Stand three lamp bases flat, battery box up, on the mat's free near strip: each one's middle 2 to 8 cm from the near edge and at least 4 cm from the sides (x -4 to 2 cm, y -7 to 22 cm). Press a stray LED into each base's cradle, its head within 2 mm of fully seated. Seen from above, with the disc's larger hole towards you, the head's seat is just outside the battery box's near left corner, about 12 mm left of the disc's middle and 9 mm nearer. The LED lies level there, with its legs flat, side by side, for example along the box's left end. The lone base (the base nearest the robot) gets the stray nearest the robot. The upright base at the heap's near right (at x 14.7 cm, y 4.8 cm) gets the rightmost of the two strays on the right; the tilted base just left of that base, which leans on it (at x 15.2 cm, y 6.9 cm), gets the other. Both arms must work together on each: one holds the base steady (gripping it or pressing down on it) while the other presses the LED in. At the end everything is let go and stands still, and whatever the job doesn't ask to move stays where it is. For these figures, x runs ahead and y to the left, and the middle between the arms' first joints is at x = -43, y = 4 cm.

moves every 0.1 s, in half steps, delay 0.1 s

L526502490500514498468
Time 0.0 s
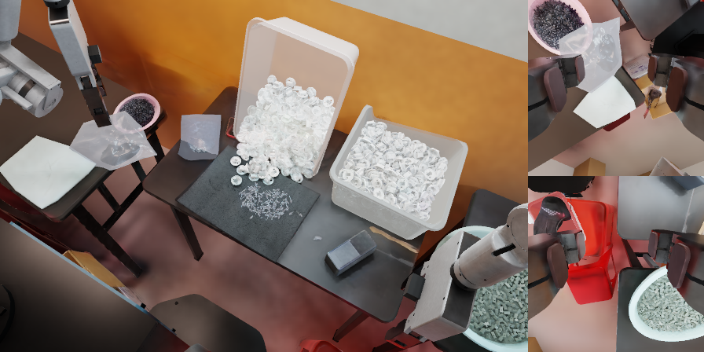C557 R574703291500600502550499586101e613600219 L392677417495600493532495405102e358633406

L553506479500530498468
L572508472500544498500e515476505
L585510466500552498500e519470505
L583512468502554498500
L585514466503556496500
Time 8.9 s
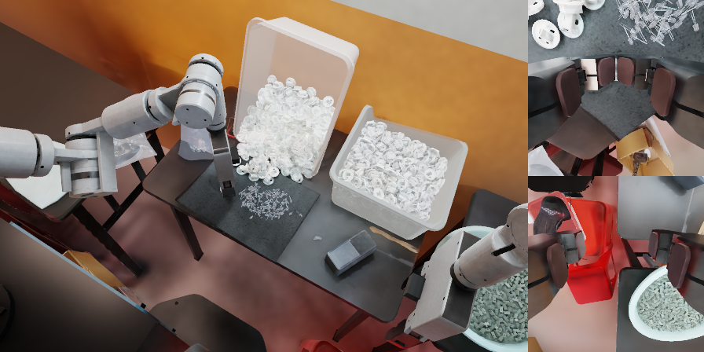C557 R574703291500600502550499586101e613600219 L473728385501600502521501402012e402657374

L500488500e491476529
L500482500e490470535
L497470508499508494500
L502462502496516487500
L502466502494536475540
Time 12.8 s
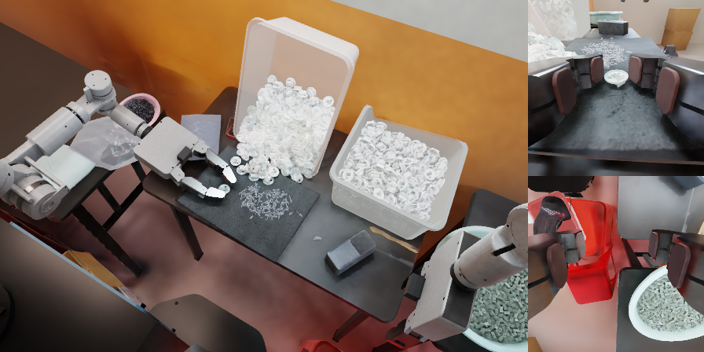C557 R574703291500600502550499586101e613600219 L473726382582526450447504415040e345686368

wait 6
L500500500500500500496
hold
L500502500500500500507
hold
hold
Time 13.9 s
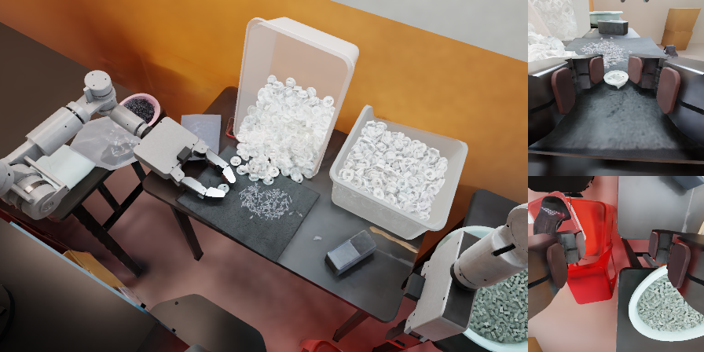C557 R574703291500600502550499586101e613600219 L473726382582526450447504415036e345686368

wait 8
L500498500
L500494500
L500488500
L500476500
L500466500
L500480500
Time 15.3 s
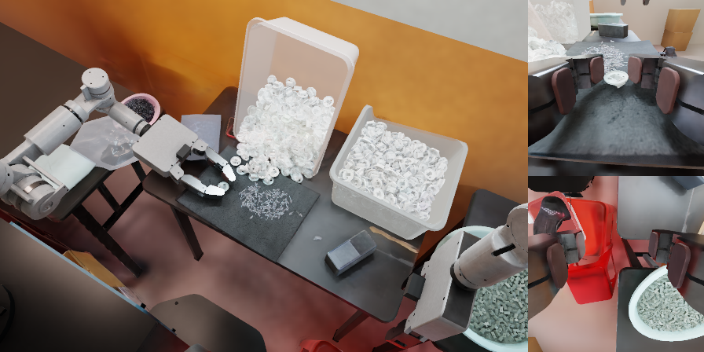C557 R574703291500600502550499586101e613600219 L474721382582526450447504415036e344686368

L500496502
hold
hold
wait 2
L498472498
L497446495
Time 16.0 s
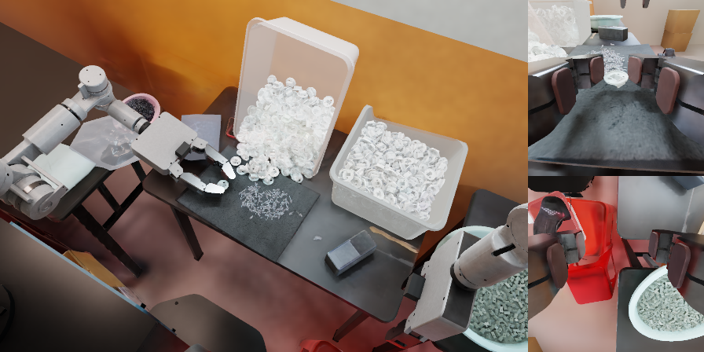C557 R574703291500600502550499586101e613600219 L473719382582526449447503415036e343686368

L495446495475492516500
L493454493449486534500
L492466490438484542500
L492474490429482546500
L492478490426482548500
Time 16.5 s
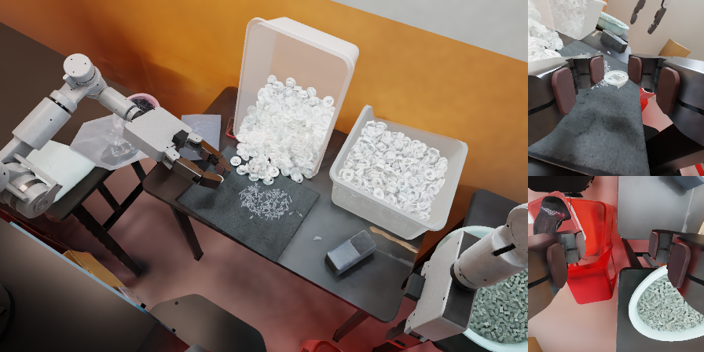C557 R574703291500600502550499586101e613600219 L471707380581526448467447422036e340685369

L492482490428480550500
L492488490428480550500
L490492488426480550500
L488496488426480552500
L488498488428482552500
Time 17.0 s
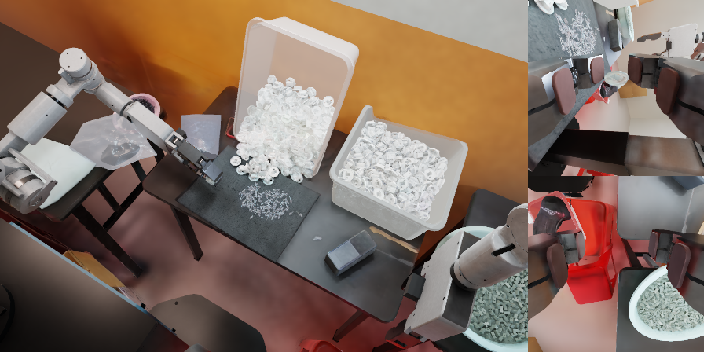C557 R574703291500600502550499586101e613600219 L469703377579526444518404480036e337683372

L490504486430482552500
L490508488429480554500e493498503
L490514488429480554500e496498501
L492516488430480552500
L490522488429482554500
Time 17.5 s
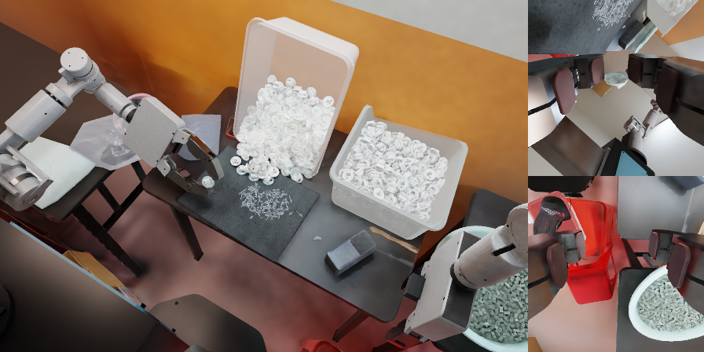C557 R574703291500600502550499586101e613600219 L466705374576526440560437549036e335682373

L490524490429482554500
L492534490439484546500
L492544488448486542500
L494556491471492523500
L493568493
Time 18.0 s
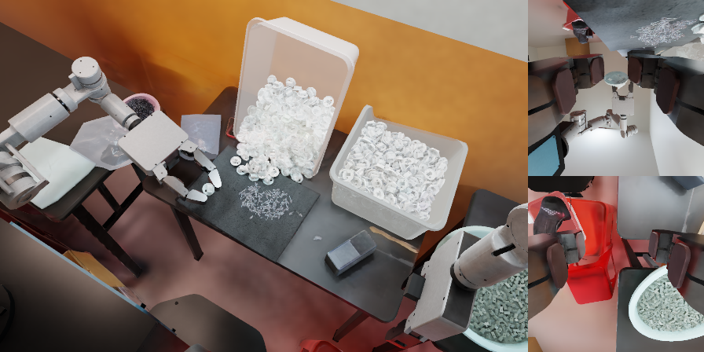C557 R574703291500600502550499586101e613600219 L464716371574524438565496576036e334681375

L495556495
L500538498
L502522498
L500510498
L500504500500500500508
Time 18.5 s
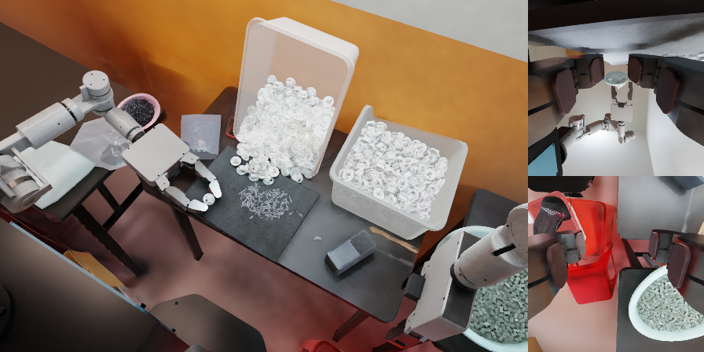C557 R574703291500600502550499586101e613600219 L463725370574524438565497576036e335682373

L500502500500500500508
L500502500500500498510
L500502500500500498508
hold
hold
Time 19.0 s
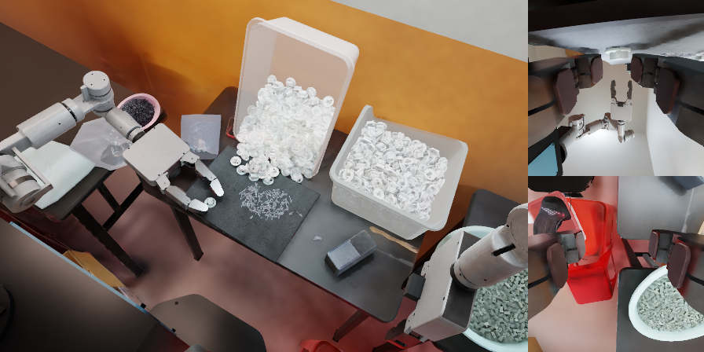C557 R574703291500600502550499586101e613600219 L464725371575523438564497576048e336682373

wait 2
L500500500502502500507
L500500500502502500507
L500488498
L498478498
L498468500500500500460
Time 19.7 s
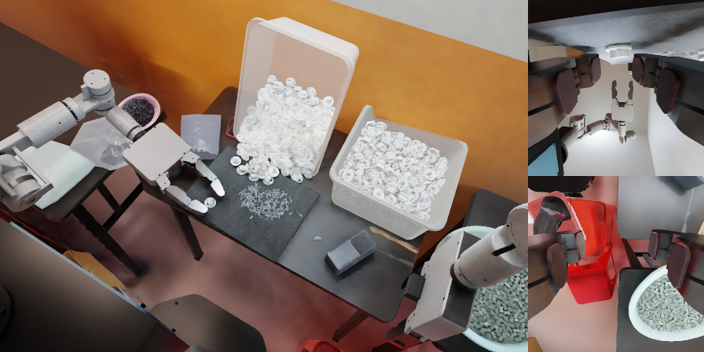C557 R574703291500600502550499586101e613600219 L464723370574524437565497576057e335681374

L500458502500500500460
L500460500500500500491
L500466500
L500484500
hold
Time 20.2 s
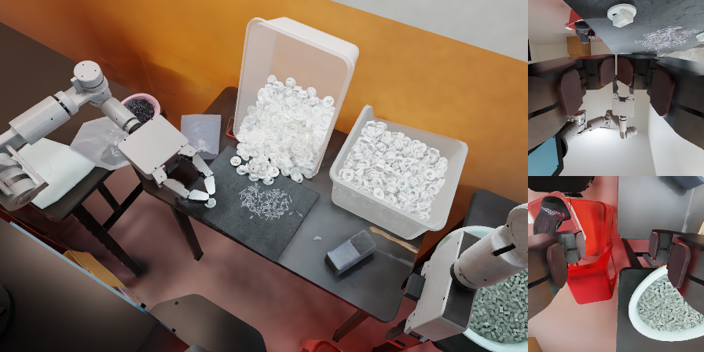C557 R574703291500600502550499586101e613600219 L464714369574524437566497575012e334680375

hold
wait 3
L498492502522514500500
L495484503547528500500
L498472512564540495500
L495472515574550493500
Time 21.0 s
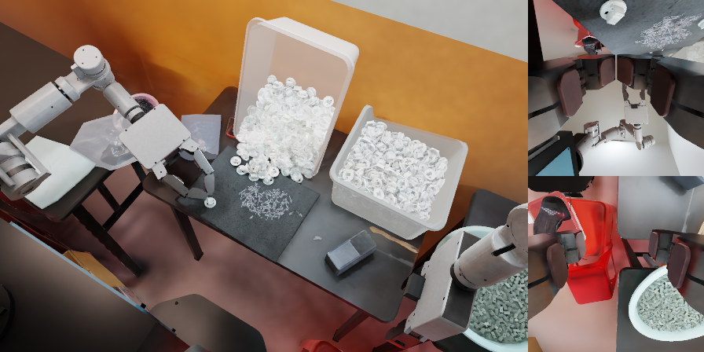C557 R574703291500600502550499586101e613600219 L462713371562543434578476558013e339673383

L497472518568558482500
L496474520560566472500
L496480524558566472500
L496482522558566472500
L494486521554568471500
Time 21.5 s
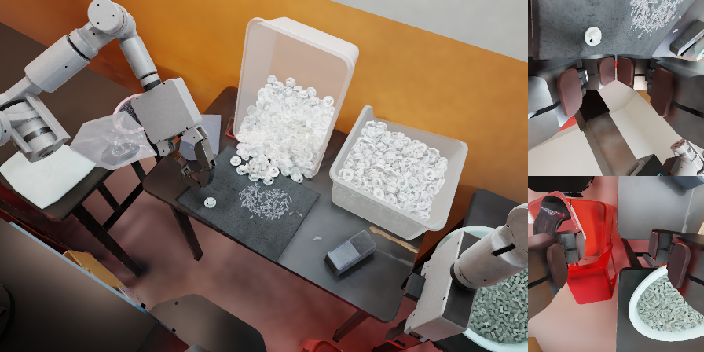C557 R574703291500600502550499586101e613600219 L460708376537572441579442479013e356655397

L494490523554570473500
L494494523549574476500
L494496521545578477500
L494500521544578479500
L490506521546578482500
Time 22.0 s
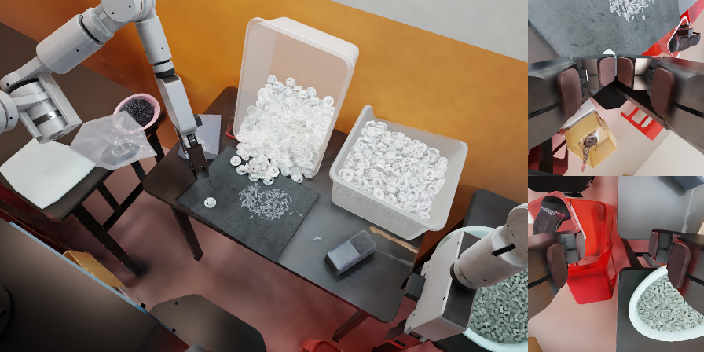C557 R574703291500600502550499586101e613600219 L457707383518589459522456413013e368644401

L491510517544580481500
L492514513542580481500e509504497
L492518511535582484500e513506494
L491522506530586491500
L491524503525576494500
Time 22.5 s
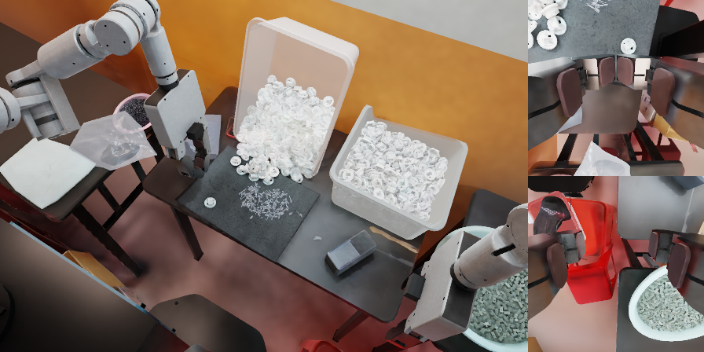C557 R574703291500600502550499586101e613600219 L455712387510598484444492418012e372642400

L494522499521566494500
L494526497513536496500e503534484
L491530492504508501500e504548478
L497518491
L500504498
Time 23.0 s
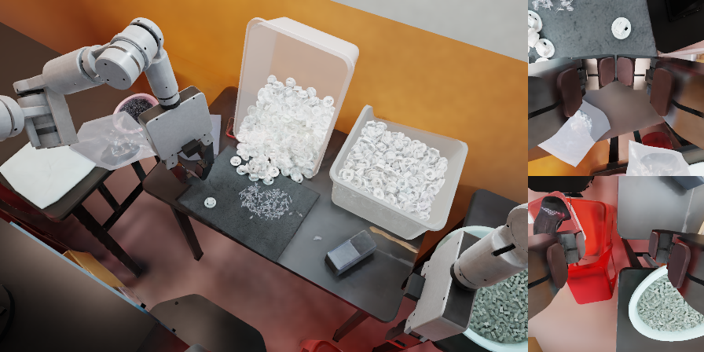C557 R574703291500600502550499586101e613599219 L453718386508599492421501438012e373646398

hold
hold
R497502504e500500502
R488504512502500502500e499498506
R474508522506498503500e499496508
R462512532507498505500e498494514
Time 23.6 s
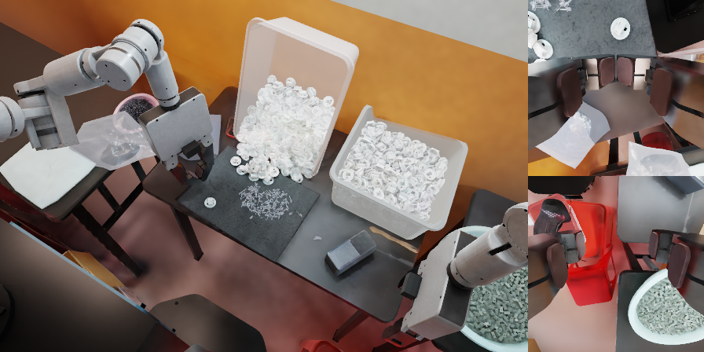C557 R571704294499600504550498587101e613599221 L453718386508599492421501438012e373647398

R448514542507498507500e498492522
R437518548509498508500e497490528
R426518552510498510500e495488528
R418518552512498512500e495486530
R409518553512498514500e492482533
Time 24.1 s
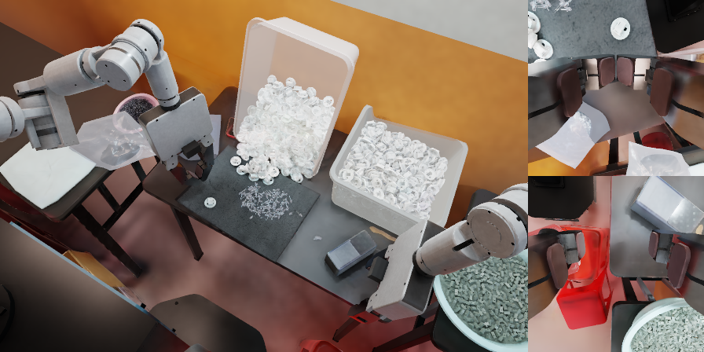C557 R553709308489598513549494587101e612596228 L453718386508599492421501438012e373647398

R401518552511500516500e491480539
R398518549511500516500e488478543
R397516545509500516500e486474544
R397512541509502516500e484472546
R398510535509504518500e482470544
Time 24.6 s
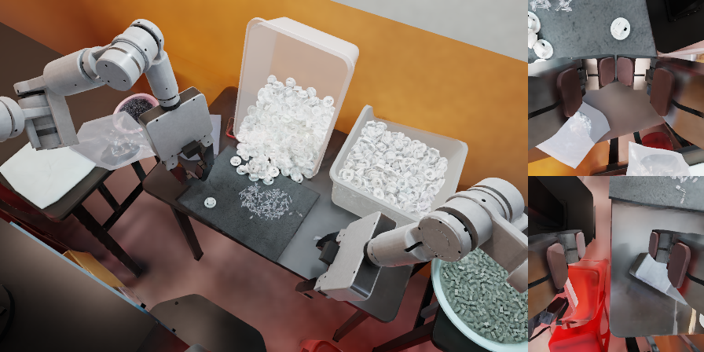C557 R524712322473593525552493585101e608590238 L453718386508599492421501438012e373647398

R403510531509504518500e480466543
R412508527507506518500e476466542
R419506524507508518500e474464542
R429504524507510518500e473462540
R440502520505510517500e471462539
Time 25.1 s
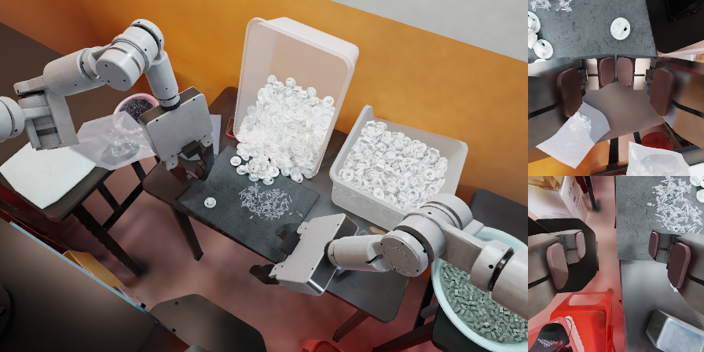C557 R500713331459584535559496580101e602581249 L453718386508599492421501438012e373647398

R452498520505510515500e467462537
R462496520506510513500e465462536
R472494521506510513500e465462534
R484494523506512511500e464464532
R494492523506512509500e465466528
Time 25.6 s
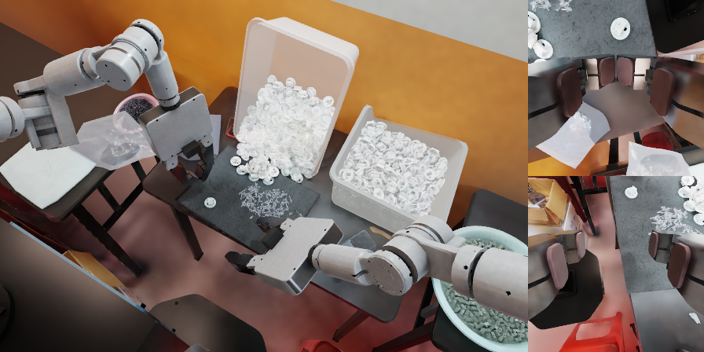C557 R490711338452575545569501572101e593571258 L453718386508599492421501438012e373647398

R494486523508508510500e465466526
R506488523505512507500e466470522
R508486522507508505500e468472519
R513484521507508507500e471476515
R513486519505506505500e473478514
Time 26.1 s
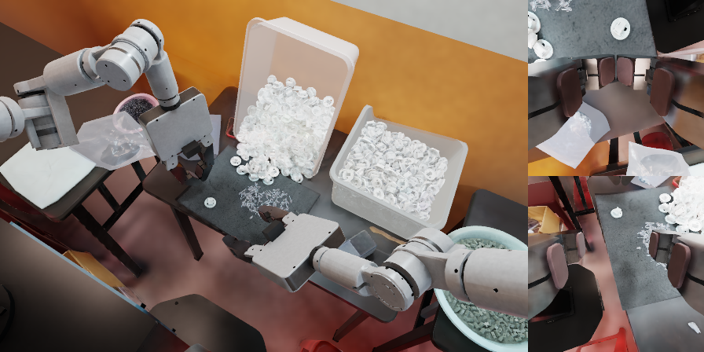C557 R490706344450568554575503566101e585563264 L453718386508599492421501438012e373647398

R511486518506506503500e478482512
R510488514504506503500e482486509
R507492507e487490506
R503494505502500500500e491494503
Re497500504
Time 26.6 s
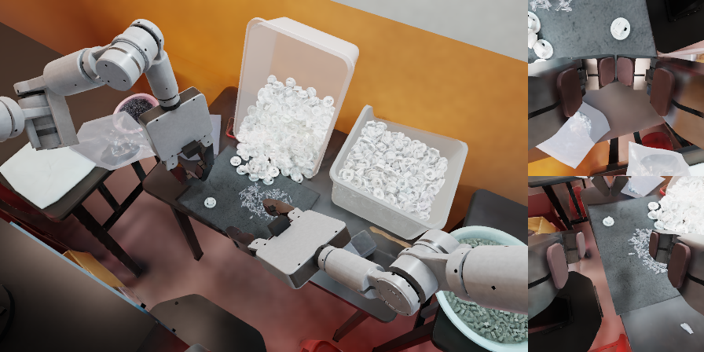C557 R492703348450564558578503563101e581560267 L453718386508599492421501438012e373647398

hold
hold
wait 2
R500512512513506508460
R500524524525512519460
R503548519530516526460
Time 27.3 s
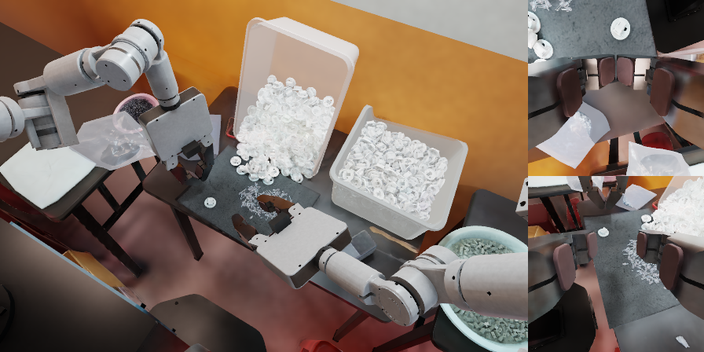C557 R491704352449554567580500560062e583575270 L453718386508599492421501438012e373647398

R498550524537518531460
R498556520530530526485
R498552520523540518491
R493544515510552512505
R492540513501562506500
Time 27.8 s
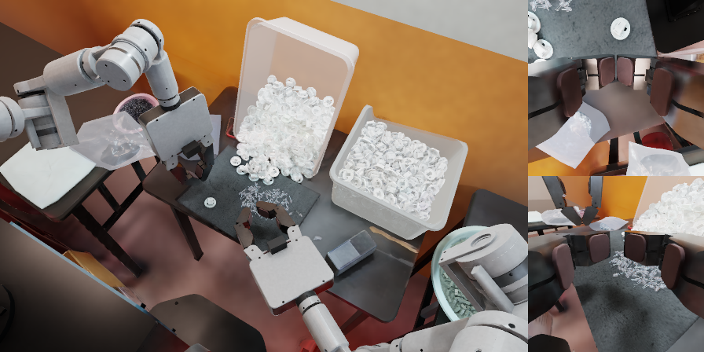C557 R494713361470523593595500531013e585634274 L453718386508599492421501438012e373647398

R483532503499556506500
R484526499497550506500
R486518500499536504500
R486516500499522504500
R492516499500510502500
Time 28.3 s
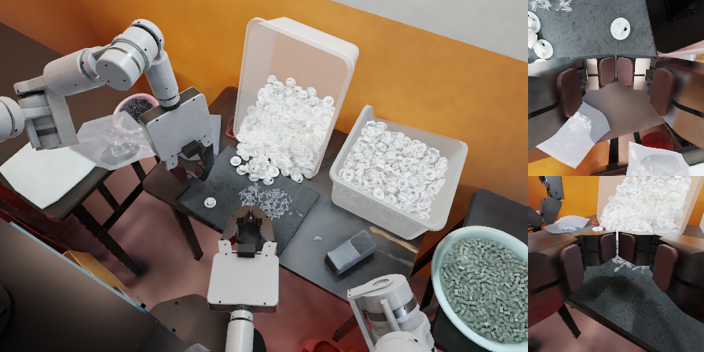C557 R492719363509522597599503490011e561671270 L453718386508599492421501438012e373647398

R494514499
R500512500
R500508500
hold
hold
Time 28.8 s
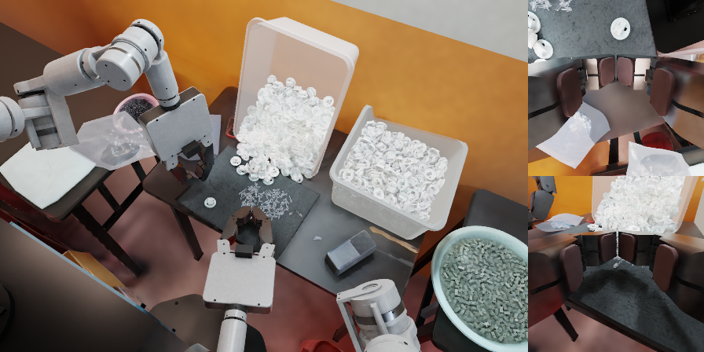C557 R492721363510522597599503489012e557674269 L453718386508599492421501438012e373647398

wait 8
R495502507
R488504512
R485514514
R486526512
R493520507
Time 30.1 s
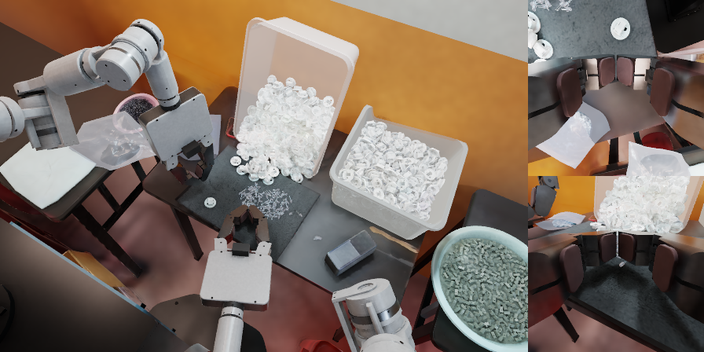C557 R489724365510522597599503489012e555675269 L453718386508599492421501438012e373647398

R498512502
R500510500
R500510500
R500508500
R500506500
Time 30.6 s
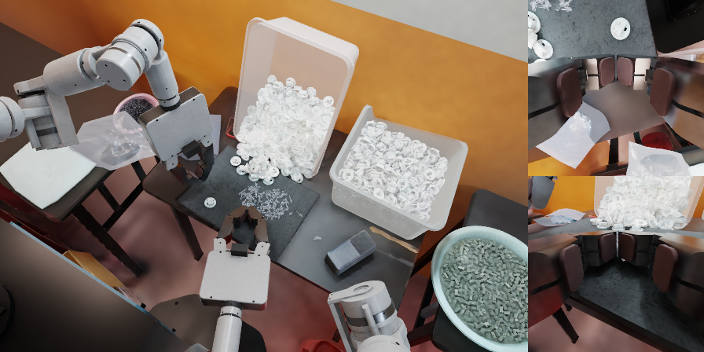C557 R489726366510521597599503489012e557674269 L453718386508599492421501438012e373647398

R497504495498484500500e549478497
R494502491498468500500e595444505
R504502489500456500500
R500502486500446500500
R508500487500444498500
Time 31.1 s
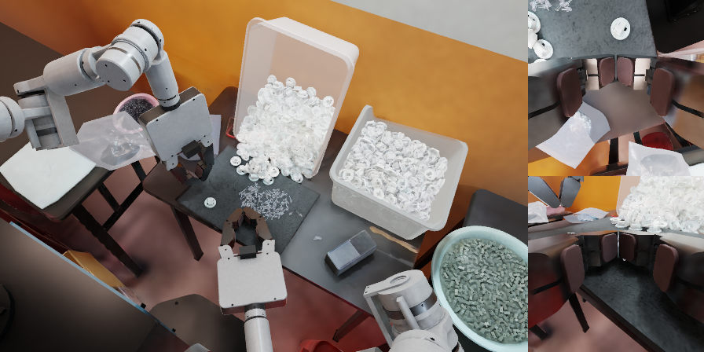C557 R485726363477521595597504523012e573658272 L453718386508599492421501438012e373647398

R509502485500442498500
R510502488503444496500
R510502490503446496500
R506502491501452496500
R505504493501460496500
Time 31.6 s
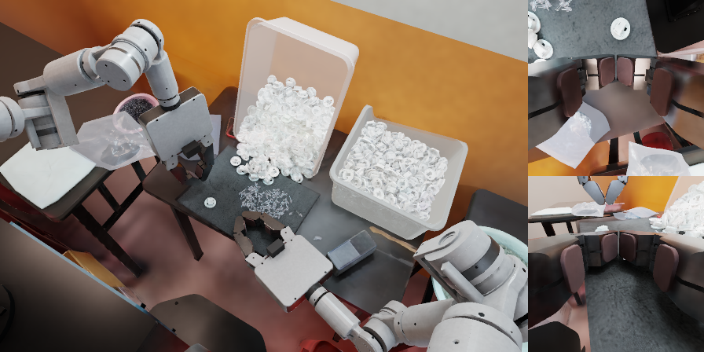C557 R484726358432521570573505569012e585628280 L453718386508599492421501438012e373647398

R502498498500480498500
R502494500
R500488498
R500484500
R502478500502512500500
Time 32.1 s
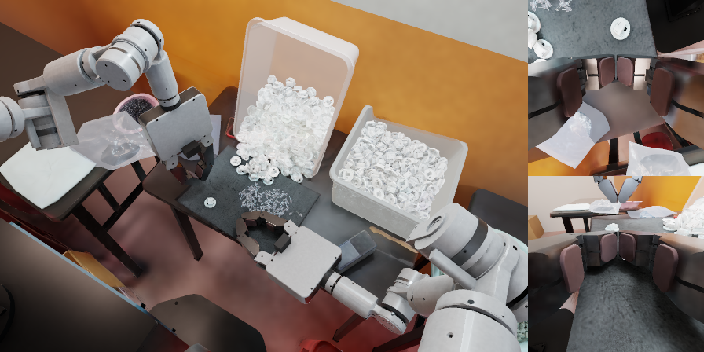C557 R484725357426522564566505575012e583623283 L453718386508599492421501438012e373647398

R502472500502526500500
R504468501500538502500
R509468504500546502500
R509478504500550502500
R509488504500550502500
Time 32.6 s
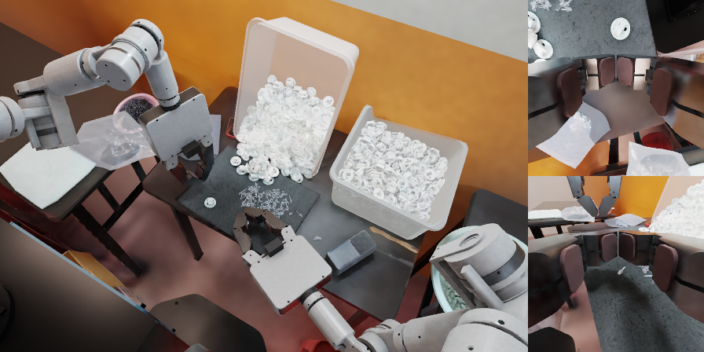C557 R487717360455521587589501546012e587633274 L453718386508599492421501438012e373647398

R506502499497546504500
R500510498497540504500
R494516497499524504500
R494520497499512504500
R500518498
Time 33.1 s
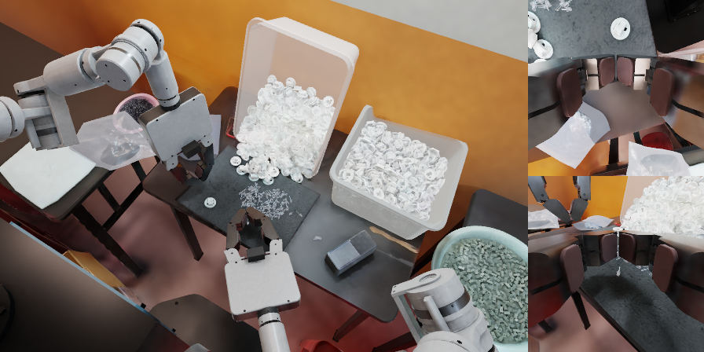C557 R489719360483520596599503517012e579658268 L453718386508599492421501438012e373647398

R496516497
R500510500
R500506500
hold
hold
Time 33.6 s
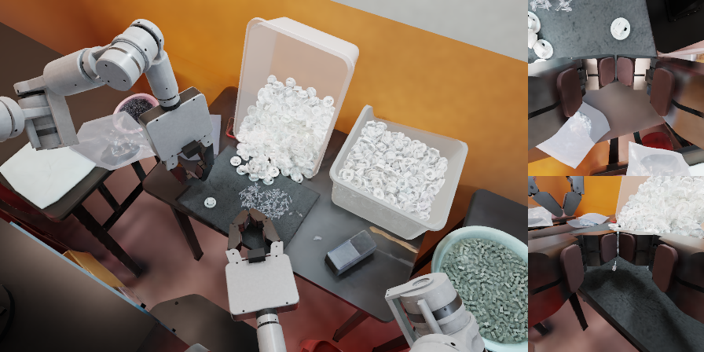C557 R489721360484520597599503516012e576662267 L453718386508599492421501438012e373647398

hold
hold
R498506500500512500522
R496510501498524500522
R488516498498514502505
R488520498
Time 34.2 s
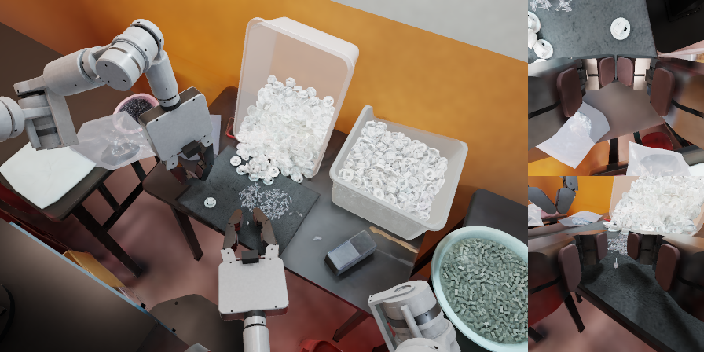C557 R487723360493521598600504506034e570668266 L453718386508599492421501438012e373647398

R496520497
R500518498
R500514500
R500510500
R500508500
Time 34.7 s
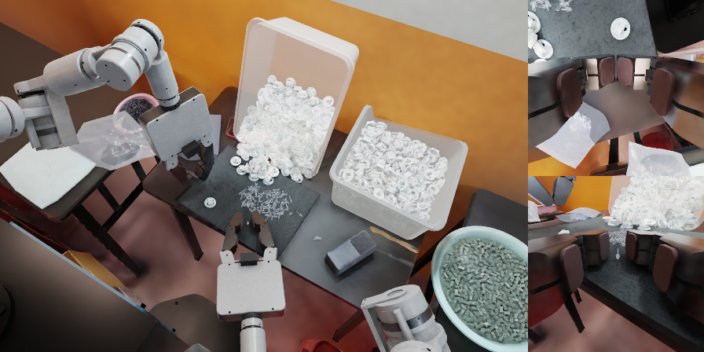C557 R488726360494520598600504506032e568671265 L453718386508599492421501438012e373647398

R500506500
R500506500
R498506500
R500506500
R500506500
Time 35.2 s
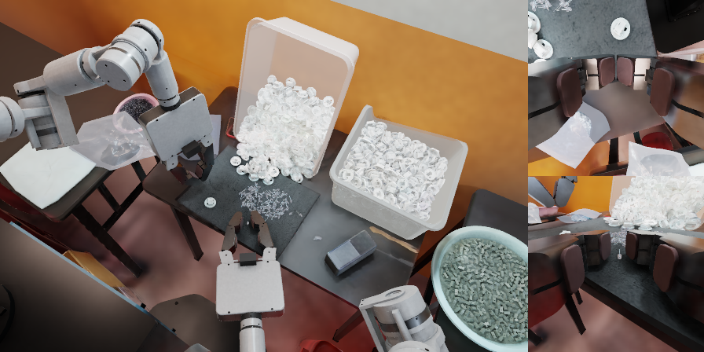C557 R487726361494519598600504506031e568671265 L453718386508599492421501438012e373647398

R500504500
R500504498
R500504498
R500504500
R500504500
R500504498
R500504498
R500504500
R500504500
R500504500
R500504498
R502504498
R500504500
R500504500
R500506498
R500506498
R500506500
R500506500
R500506498
R500506500
R502506500
R500506498
R500506500
R500506500
R500506498
R500506500
R500506500
R500506498
R500506500
R500506500
R502506498
R502508498
R500508500
R500508500
R500508498
R502508500
R500508500
R500508498
R500508500
R500508500
R500508500
R500508500
R500508500
R502508500
R502508500
R500508500
R500508498
R501506496
R501504492
R502502490
R500502488
R500500500500500500500
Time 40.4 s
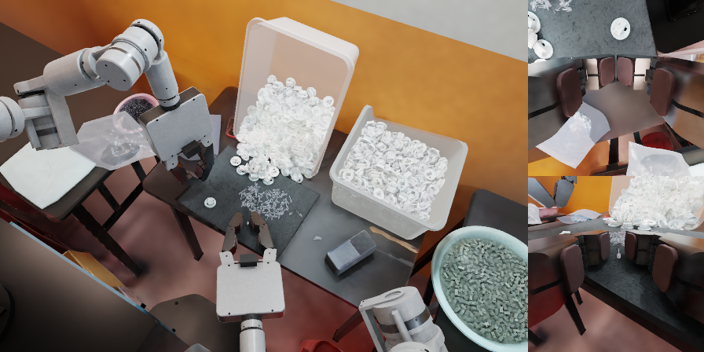C557 R488726359494519598600504505032e568671264 L453718386508599492421501438012e373647398

R500500500500500500500
R499510492
R501504496
hold
R500498500
R500494500498500498500
R501494496
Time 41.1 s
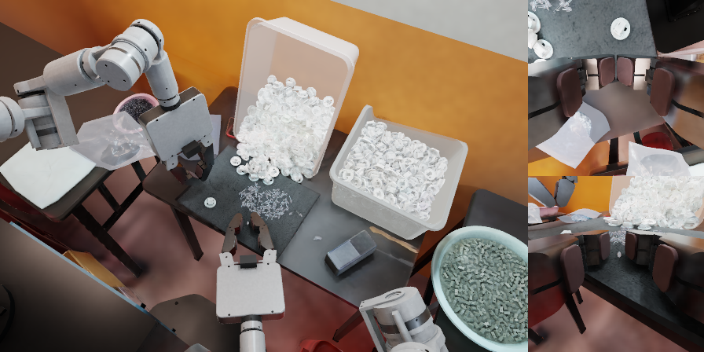C557 R488726359494520598600504505032e568671264 L453718386508599492421501438012e373647398

R501492494
R502500498
R500508500
R500508500
R500504500
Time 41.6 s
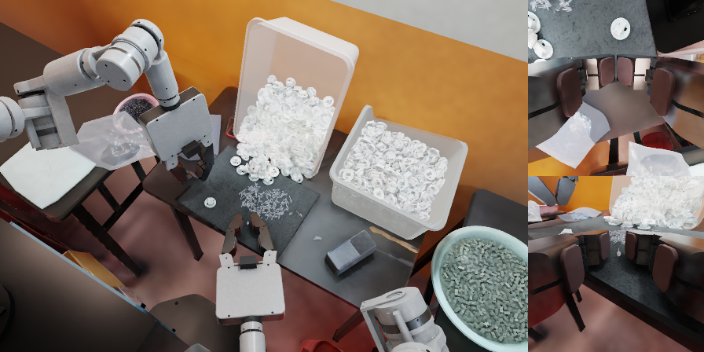C557 R488726358494520598600504505032e568671264 L453718386508599492421501438012e373647398

R500504500
R500504500
R500504500
R500504498
R500504498
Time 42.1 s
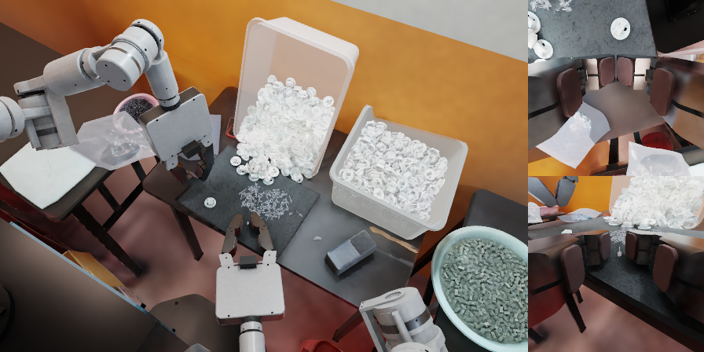C557 R488726359494520598600504505031e568671264 L453718386508599492421501438012e373647398

hold
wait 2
R502502500498498498492
R504502499498498498492
R506502499
R506502501
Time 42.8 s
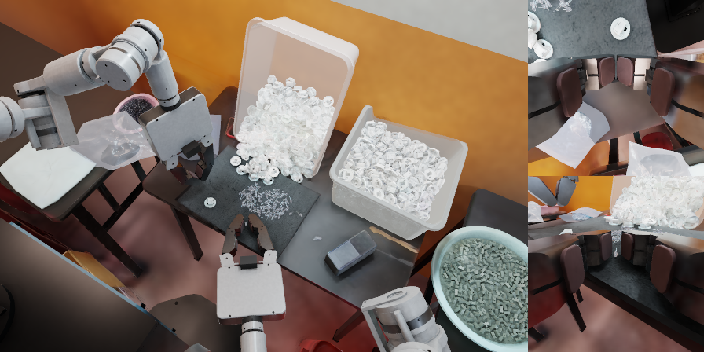C557 R488726359493520598600504506022e569671264 L453718386508599492421501438012e373647398

R504502501500500500495
hold
hold
R500500498
hold
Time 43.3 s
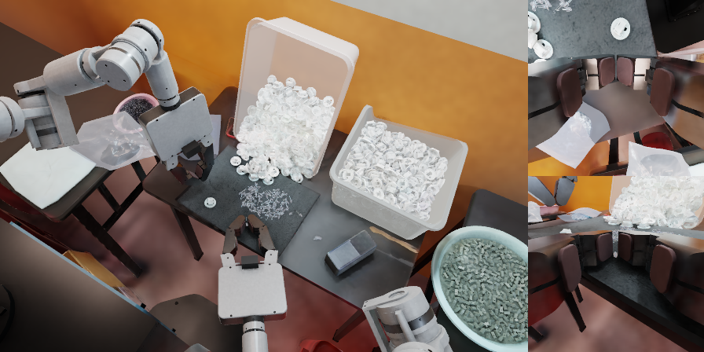C557 R488726359493520598600504506017e569670264 L453718386508599492421501438012e373647398

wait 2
R502500500
R502498500
hold
R500498498
R500496500
R500496500
R500494500
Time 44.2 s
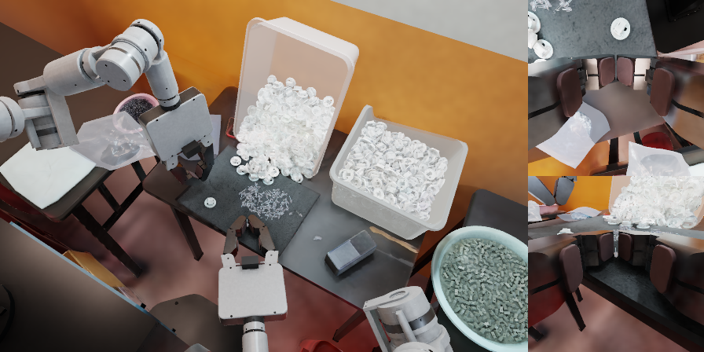C557 R489726358493521598600503506017e569670264 L453718386508599492421501438012e373647398

R500490500
R500484500
R500482500
R500482500
R500488500
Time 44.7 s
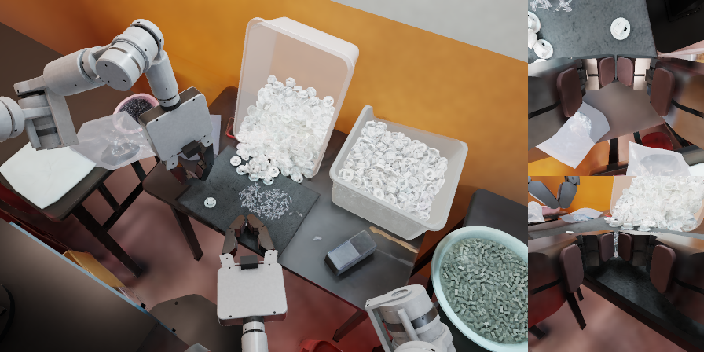C557 R488723358493522597600503507017e570669265 L453718386508599492421501438012e373647398

R500496500
hold
hold
R488484508
R477472514500498500500
R457472527502496500500
